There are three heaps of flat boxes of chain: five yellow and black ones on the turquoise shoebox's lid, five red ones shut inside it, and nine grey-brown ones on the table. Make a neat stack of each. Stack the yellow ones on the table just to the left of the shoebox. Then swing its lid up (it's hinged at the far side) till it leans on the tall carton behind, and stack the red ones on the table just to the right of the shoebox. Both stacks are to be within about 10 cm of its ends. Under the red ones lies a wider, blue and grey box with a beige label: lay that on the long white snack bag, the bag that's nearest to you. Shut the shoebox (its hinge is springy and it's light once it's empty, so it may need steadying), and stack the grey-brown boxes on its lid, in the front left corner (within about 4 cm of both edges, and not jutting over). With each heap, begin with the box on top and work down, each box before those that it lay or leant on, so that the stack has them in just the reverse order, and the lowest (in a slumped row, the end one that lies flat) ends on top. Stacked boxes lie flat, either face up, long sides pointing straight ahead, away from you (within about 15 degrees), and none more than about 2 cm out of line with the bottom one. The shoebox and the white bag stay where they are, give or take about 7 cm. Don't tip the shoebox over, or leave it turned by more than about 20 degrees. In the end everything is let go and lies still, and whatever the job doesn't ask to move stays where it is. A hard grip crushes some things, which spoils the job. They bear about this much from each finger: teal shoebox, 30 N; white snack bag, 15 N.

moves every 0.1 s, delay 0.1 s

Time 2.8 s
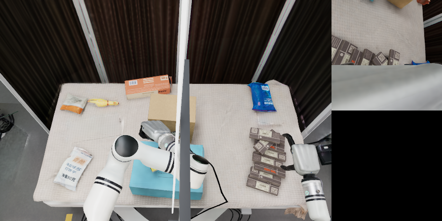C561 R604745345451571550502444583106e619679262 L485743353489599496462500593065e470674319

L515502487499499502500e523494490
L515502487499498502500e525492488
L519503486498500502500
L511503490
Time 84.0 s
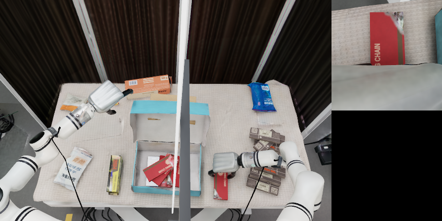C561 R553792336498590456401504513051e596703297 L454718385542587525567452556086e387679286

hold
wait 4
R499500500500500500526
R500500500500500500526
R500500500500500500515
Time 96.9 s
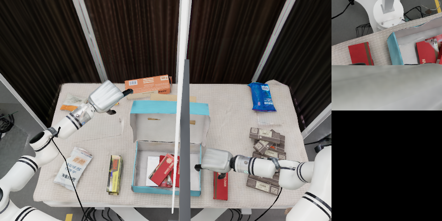C561 R533762331481593469407493536072e601663299 L454718385542587525567452556086e387679286

R464500499502508503500
R463500501501508501500
R463500502500508500500
R462499504498507499500
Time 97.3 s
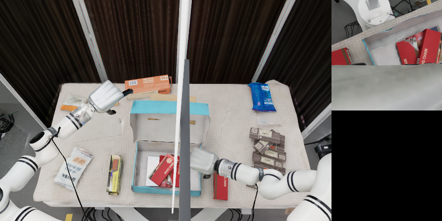C561 R519762333479595477411491544072e601669300 L454718385542587525567452556086e387679286

R463500506497507498500
R463499511499506497500
R464502511500506496500
R465506512500505495500
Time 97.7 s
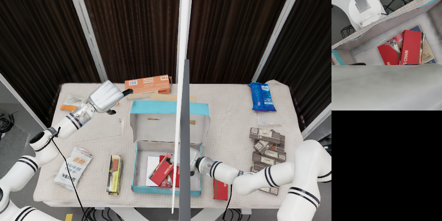C561 R505762337481596477415496553072e587671311 L454718385542587525567452556086e387679286

R466510511500505495500
R480506508501503497500
R485510505501502498500
R487515507501503497500
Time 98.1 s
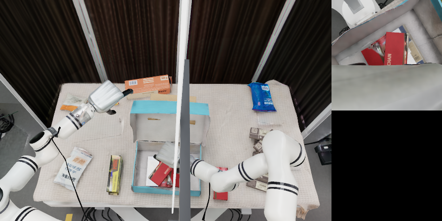C561 R496766341485596478418500557072e571671318 L454718385542587525567452556086e387679286

R485515505501503497500
R490509503
R495509502501501499500
R497510503501502498500
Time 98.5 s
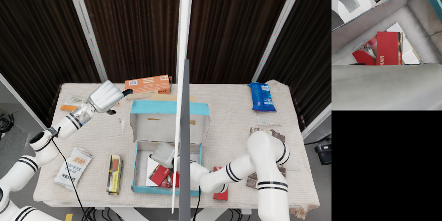C561 R492770342487597479420502560072e564675319 L454718385542587525567452556086e387679286

R498510502
R497508501
R498507502501501499500
R499507502
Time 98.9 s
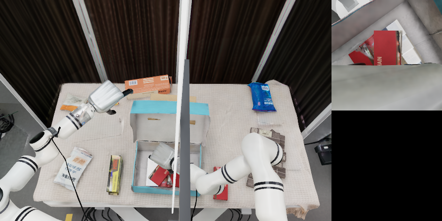C561 R491774342488597480421503561072e561677320 L454718385542587525567452556086e387679286

R498507502500501498500
R498507501
R498503501
hold
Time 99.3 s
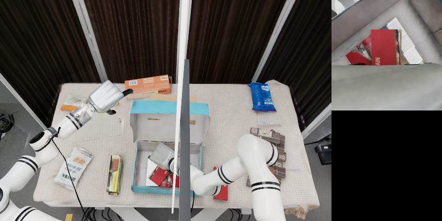C561 R491777342490597480422504562072e559679320 L454718385542587525567452556086e387679286

hold
hold
R500509501501501500500
R501518501
R502523499
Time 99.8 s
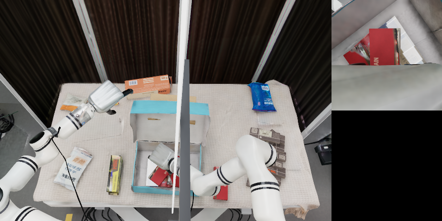C561 R491780343490598481422504563072e559682320 L454718385542587525567452556086e387679286

R502522501
R501514500499500500460
R501505499499500500460
R500500500500500500479
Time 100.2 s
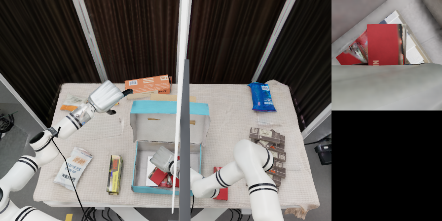C561 R492785343490598480422504563057e558687319 L454718385542587525567452556086e387679286

R500500500500500500480
R500500500500500500480
R500482500501500501490
R500465500501499502490
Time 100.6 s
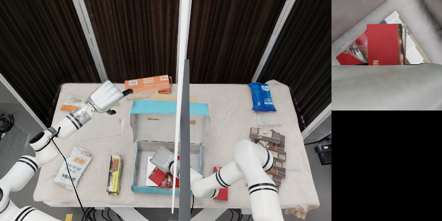C561 R492784342490597480422505562057e560684319 L454718385542587525567452556086e387679286

R502452503503497504490
R507450502504496505490
R516460499503496505490
R524471498502497504490
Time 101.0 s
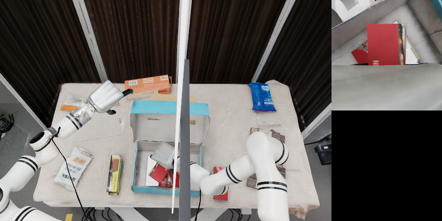C561 R493768342485597482419499559057e567674319 L454718385542587525567452556086e387679286

R532482496502497503490
R534487495502497503490
R537494494502497503490
R537497494503497504490
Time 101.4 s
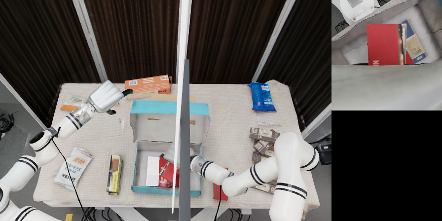C561 R505760339481597484416493554057e583669313 L454718385542587525567452556086e387679286

R538500493502497503490
R538501493502497503490
R538501495502495501490
R538501495501493498490
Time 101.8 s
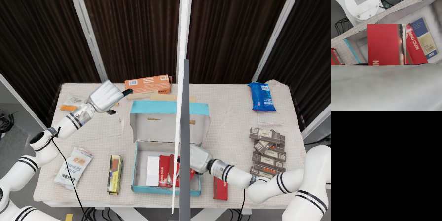C561 R520760335476596484414487549057e599668302 L454718385542587525567452556086e387679286

R539500496501491496490
R539500495501491496490
R538502495501490496490
R536503495501490496490
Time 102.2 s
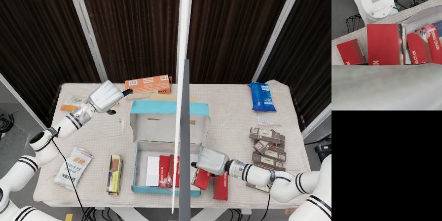C561 R535761332482596479408491539057e604663296 L454718385542587525567452556086e387679286

R534508496501490496490
R532511495500490497490
R526520495499490497490
R520526496499490497490
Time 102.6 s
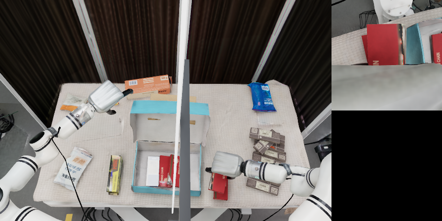C561 R549766330490597477404496526057e603663298 L454718385542587525567452556086e387679286

R510529497499490498490
R503527498499491498490
R498521498499493499490
R498517499500496500490
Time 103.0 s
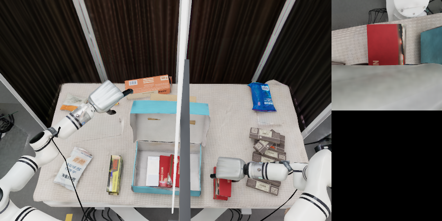C561 R552777329496597475401500515057e601671301 L454718385542587525567452556086e387679286

R498514500500498500490
R498513499
R498509500500499500490
R499507499
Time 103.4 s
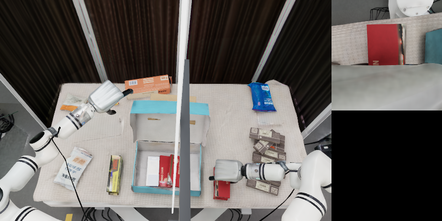C561 R552781329497597475401500513057e599676303 L454718385542587525567452556086e387679286

R500506500
R499507499
R499507499
R499507499
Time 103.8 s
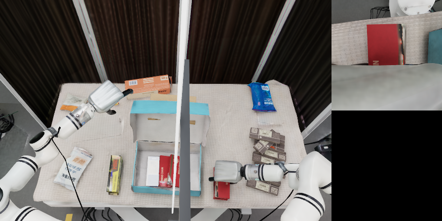C561 R552784329497597475401501513057e599679303 L454718385542587525567452556086e387679286

R499504500
R498501500
hold
hold
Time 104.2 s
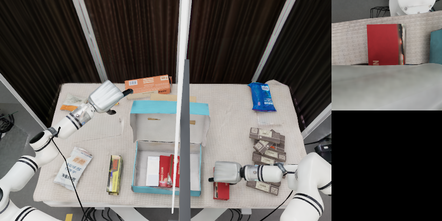C561 R552786329497597475401501513057e599681303 L454718385542587525567452556086e387679286

hold
R499500500500499501520
R499500500500499501520
R500500499499500500515
hold
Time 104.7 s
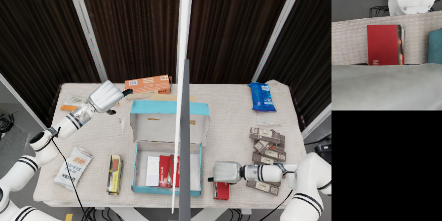C561 R551785329496597474401500512066e599681303 L454718385542587525567452556086e387679286

hold
hold
hold
R500483500500500500509
R500465500501500501509
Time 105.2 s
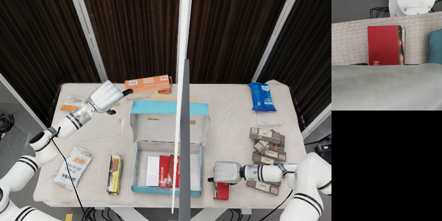C561 R551785328497596474401500512067e599679303 L454718385542587525567452556086e387679286

R497453502502500503506
R494450502502500505500
R485458501502500505500
R478468500502500504500
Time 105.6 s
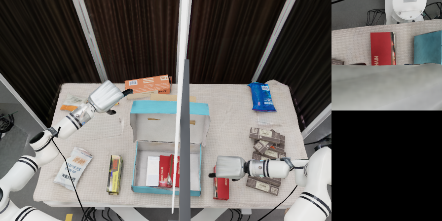C561 R549766329492597476401495512071e600666301 L454718385542587525567452556087e387679286

R470481499502500504500
R467488499502501504500
R466495499501501504500
R465498501501500504500
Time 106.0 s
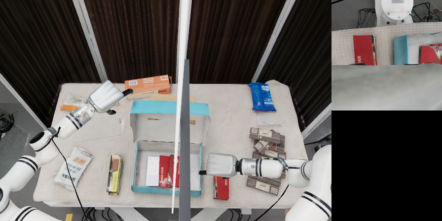C561 R536760329486597479401489513071e599662301 L454718385542587525567452556087e387679286

R465500506501500504500
R464500509501500504500
R466500513501500504500
R467500514501500504500
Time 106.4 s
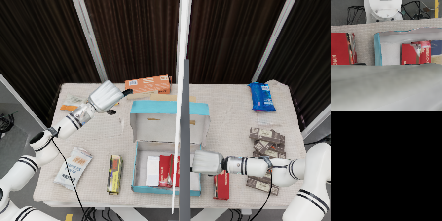C561 R523760332481596480402483513071e596666305 L454718385542587525567452556087e387679286

R469504517501500504500
R470507517501500504500
R474517514501500504500
R477524511501500504500
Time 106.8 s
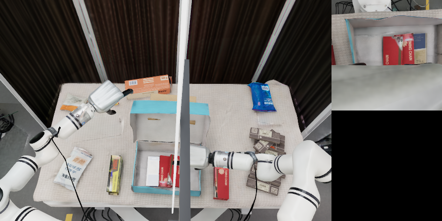C561 R512763340476595482403478513071e591674309 L454718385542587525567452556087e387679286

R484528507501500504500
R490524504501500503500
R494521501501500502500
R496512500
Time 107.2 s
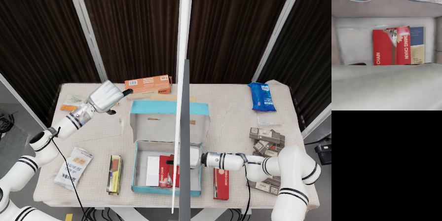C561 R507773342473595484404474513071e587686311 L454718385542587525567452556087e387679286

R498510499500500502500
R499510500
R499512498
R499509498
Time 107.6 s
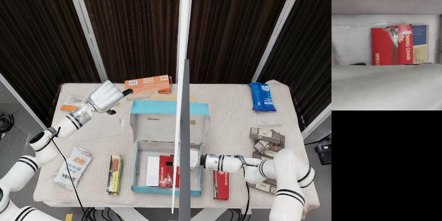C561 R507777342471594484405473513071e586691310 L454718385542587525567452556087e387679286

R499508499500500502500
R499508499
R499508499
R499507499
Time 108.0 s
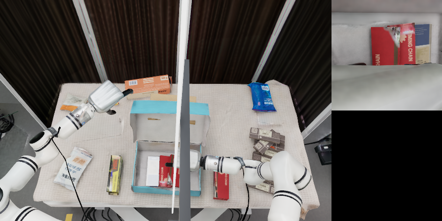C561 R507780343470594485405472513071e585695310 L454718385542587525567452556087e387679286

R500505499
R500502498
hold
hold
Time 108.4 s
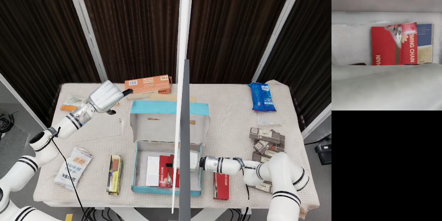C561 R507781342470594485405472513071e583697309 L454718385542587525567452556087e387679286

hold
R497509499
R494517499
R493522498
R493521499
R496512499500499501460
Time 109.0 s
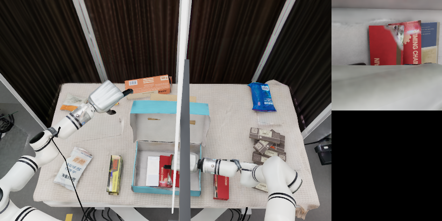C561 R505789343470594485405471513072e581702308 L454718385542587525567452556087e387679286

R498504499500499501460
R499500500500500500480
R499500500500500500484
R500500500500500500485
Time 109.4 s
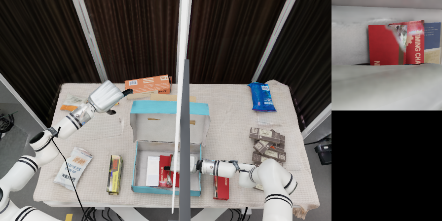C561 R504790342469594484405471512052e579704308 L454718385542587525567452556087e387679286

R500500501501500500485
R500482500
R500465500
R501451503500501498490
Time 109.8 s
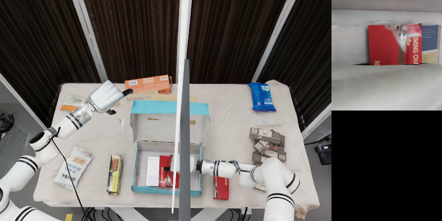C561 R504784341469594484405471512052e582698309 L454718385542587525567452556087e387679286

R503448504500501496490
R509451501500500495490
R516456499501500495490
R524467496501500495490
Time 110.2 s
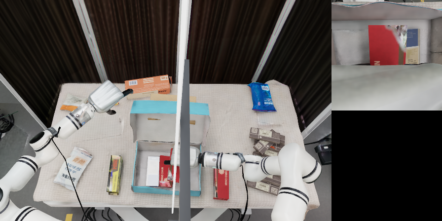C561 R507765341475595484403477512052e589679310 L454718385542587525567452556087e387679286

R527475496500500496490
R531485494500500496490
R532487493501500496490
R534492491500500496490
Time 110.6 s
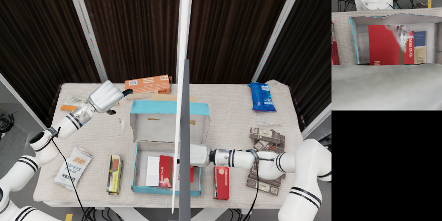C561 R518758338481597484402482512052e593666307 L454718385542587525567452556087e387679286

R535495492500500496490
R535498491500500496490
R535500491500500497490
R534503491500500497490
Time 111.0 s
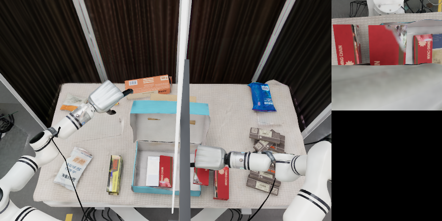C561 R530757335485598483402487512052e597661303 L454718385542587525567452556087e387679286

R535505492500501496490
R533509492500501496490
R532512492500500496490
R527520493500500496490
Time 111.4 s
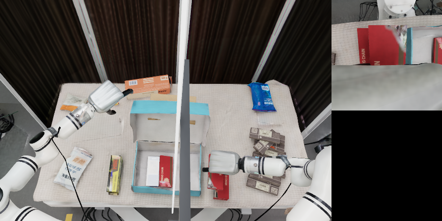C561 R544760331490598483401492512052e600660299 L454718385542587525567452556087e387679286

R522525494500500496490
R512529495499500497490
R505527497499500497490
R501522499
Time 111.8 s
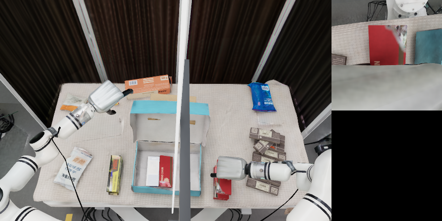C561 R551769329496598483401498512052e602666299 L454718385542587525567452556087e387679286

R501518500
R500516500
R499513500500500499490
R500509501
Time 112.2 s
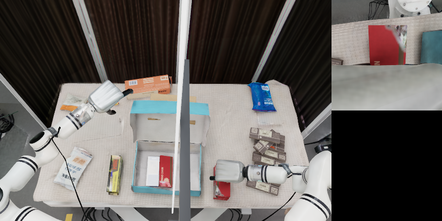C561 R551777328498598482401500512052e602672300 L454718385542587525567452556087e387679286

R500507501
R500507501
R500507500
R500507501
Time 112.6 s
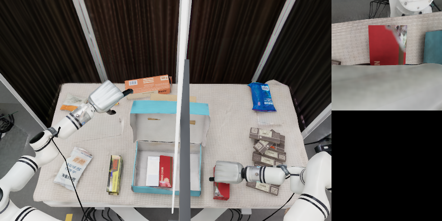C561 R552780329498598482401500512052e601675301 L454718385542587525567452556087e387679286

R499507501
R499504500
hold
hold
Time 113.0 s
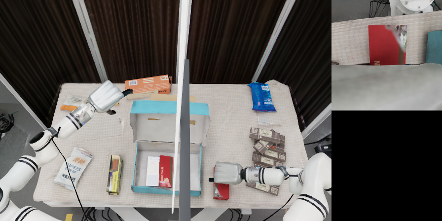C561 R552782328498598482401500512052e601676301 L454718385542587525567452556087e387679286

hold
hold
R499499501501500500525
R499500501501500500525
R500500500500500500515
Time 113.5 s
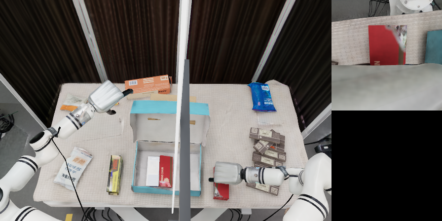C561 R551782329498599483401500512064e601676301 L454718385542587525567452556087e387679286

R502501500500500500505
hold
hold
hold
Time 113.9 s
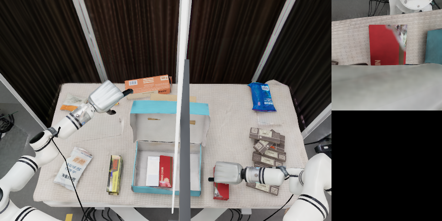C561 R551782329498599483401500512066e601675301 L454718385542587525567452556087e387679286

R500482499500500500509
R500464500500500501509
R495458505501499502507
R488462505502499502500
R477472506502499503500
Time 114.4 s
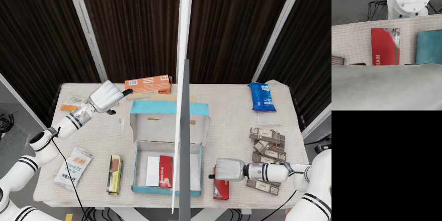C561 R549768329495598483401497511072e601666300 L454718385542587525567452556087e387679286

R471481509502499503500
R467488509502498502500
R465491509502498502500
R464495509502499503500
